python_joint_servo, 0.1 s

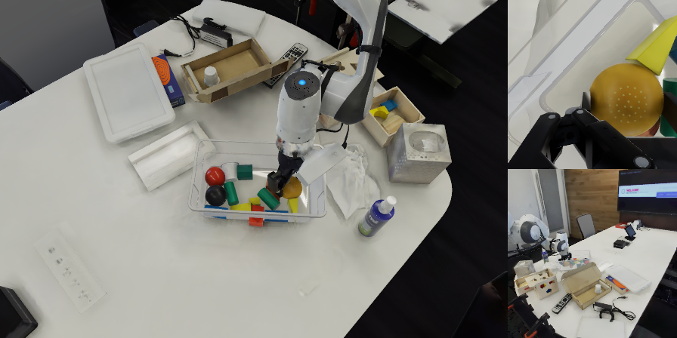R joints 26 83 -2 -52 9 144 109, 710 348 34, 12 16 -98, 99 -3 12, 70. Camera 1058 588 941, -31 -34 -89, -74 67 0
arm.servo_j([0.450, 1.451, -0.027, -0.904, 0.150, 2.518, 1.904])
arm.gripper.move(0.070)

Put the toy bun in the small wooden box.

arm.servo_j([0.473, 1.170, -0.051, -1.180, 0.146, 2.474, 1.934])
arm.gripper.move(0.030)
